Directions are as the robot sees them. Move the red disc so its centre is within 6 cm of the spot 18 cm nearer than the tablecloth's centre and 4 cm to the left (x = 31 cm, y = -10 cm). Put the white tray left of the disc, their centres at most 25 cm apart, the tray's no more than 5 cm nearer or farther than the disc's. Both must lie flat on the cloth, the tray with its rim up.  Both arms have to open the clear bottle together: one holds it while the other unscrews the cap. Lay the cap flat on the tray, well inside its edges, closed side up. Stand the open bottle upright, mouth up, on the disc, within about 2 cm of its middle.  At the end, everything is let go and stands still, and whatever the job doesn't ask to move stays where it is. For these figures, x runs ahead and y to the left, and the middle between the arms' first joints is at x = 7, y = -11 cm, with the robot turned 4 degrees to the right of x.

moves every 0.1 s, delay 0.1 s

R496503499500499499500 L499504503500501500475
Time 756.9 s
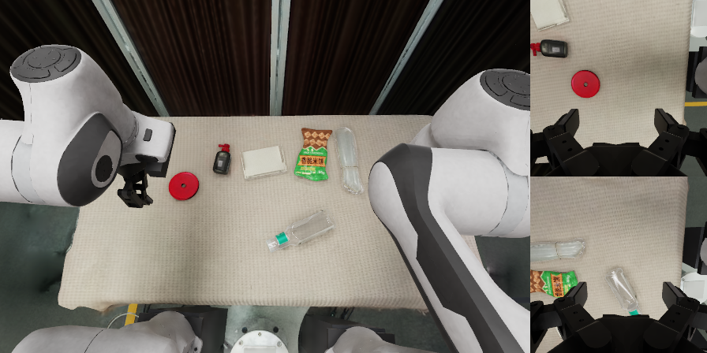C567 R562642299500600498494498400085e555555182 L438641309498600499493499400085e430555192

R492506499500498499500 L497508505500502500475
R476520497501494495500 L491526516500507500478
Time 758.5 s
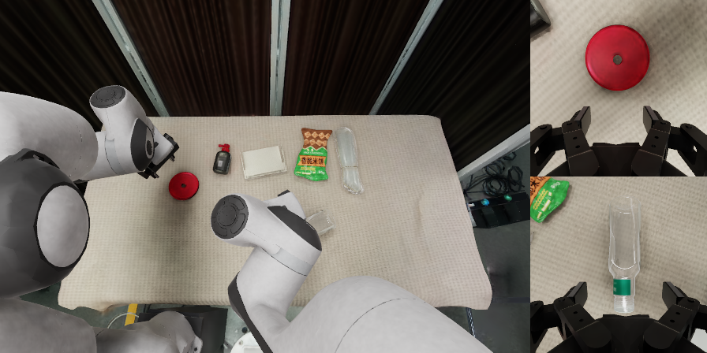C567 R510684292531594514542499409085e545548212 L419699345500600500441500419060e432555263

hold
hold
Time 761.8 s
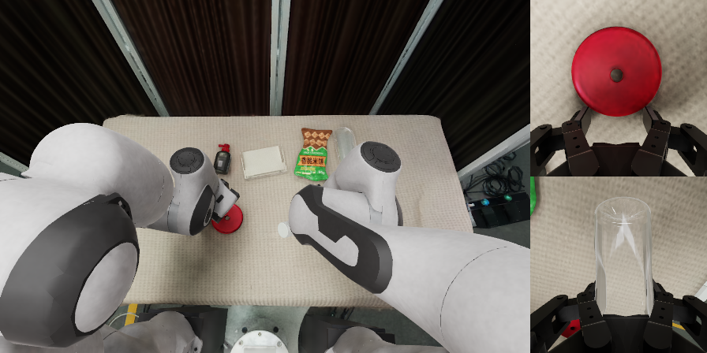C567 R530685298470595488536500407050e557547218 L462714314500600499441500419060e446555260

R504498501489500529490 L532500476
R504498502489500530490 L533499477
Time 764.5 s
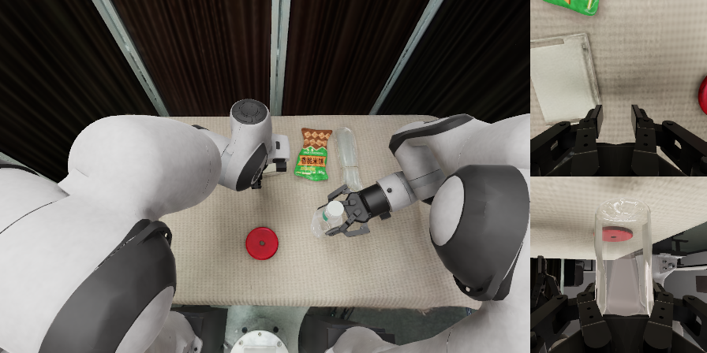C567 R534685298411534469533500406050e565561262 L491697341500600501514501401034e455557260

L504498513499494500500
hold
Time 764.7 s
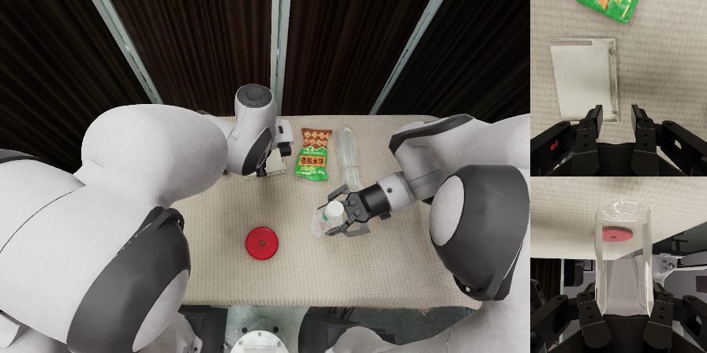C567 R534685298411534469533500406050e565561262 L492696344500600500518500402034e456559262

hold
hold
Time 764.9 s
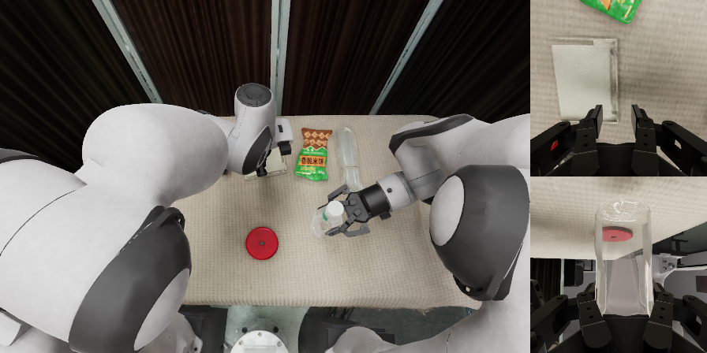C567 R534685298411534469533500406050e565561262 L492696344500600500519500402034e456559262

hold
L504506501
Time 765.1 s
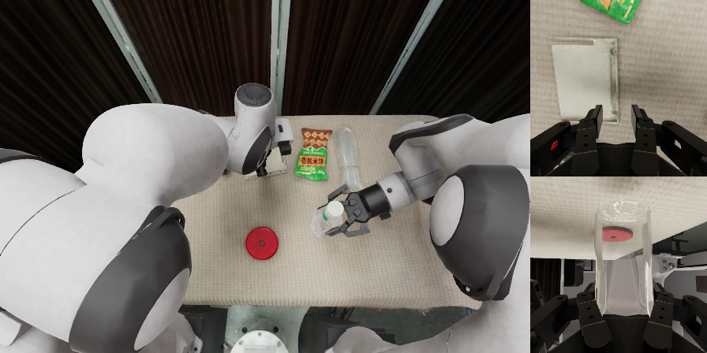C567 R534685298411534469533500406050e565561262 L492696344500600500519500402034e456559262

L506512501
L512525503500499500500
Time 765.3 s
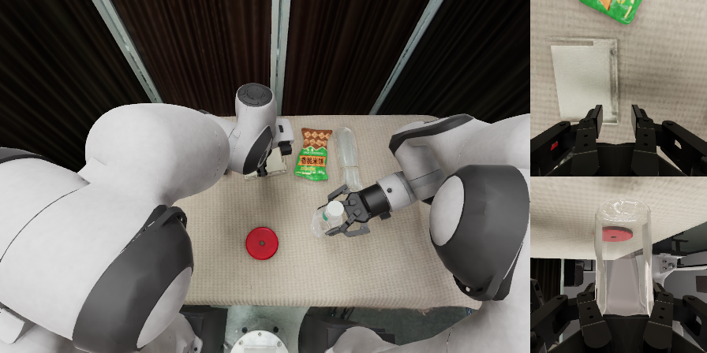C567 R534685298411534469533500406050e565561262 L493698344499600500519500402034e457560263

L516532504
L512529503
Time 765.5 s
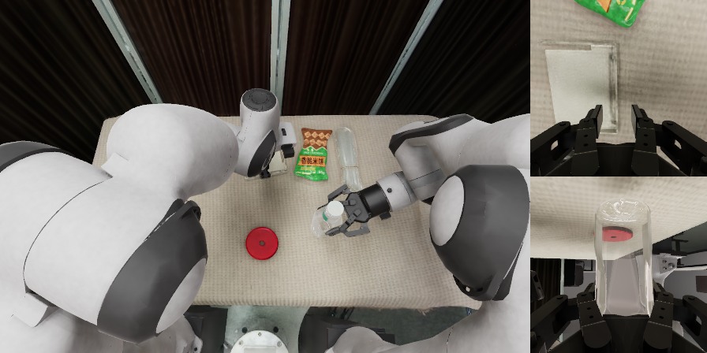C567 R534685298411534469533500406050e565561262 L496705345499600499520500402034e461563267

L506521502
L500511501500499499466
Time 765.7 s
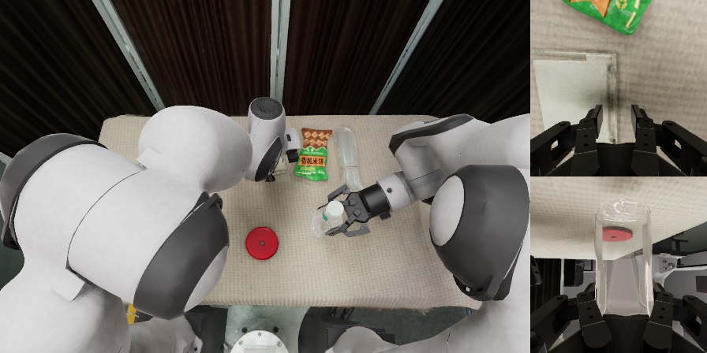C567 R534685298411534469533500406050e565561262 L498709345499600500520500402034e464566269

L500509501500499499466
L501506500500500499469
